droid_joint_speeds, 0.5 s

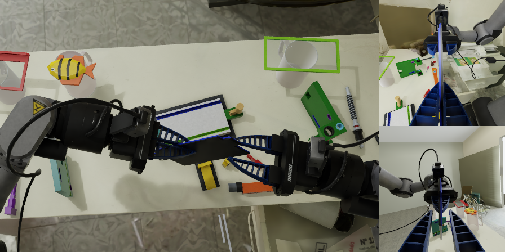R joints -8 -31 5 -97 48 -71 3, 326 -48 321, 15 96 24, 99 -13 -11, 29. L joints -32 51 -22 -95 -54 -71 -18, 333 37 301, -14 -96 -25, -99 12 11, 5. Camera 138 31 1125, 28 1 -96, 2 -100 0

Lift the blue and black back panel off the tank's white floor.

[0.00, 0.00, 0.02, -0.03, 0.00, 0.04, 0.00, 1.00, -0.01, 0.02, -0.02, 0.00, 0.02, 0.01, 0.01, 1.00]
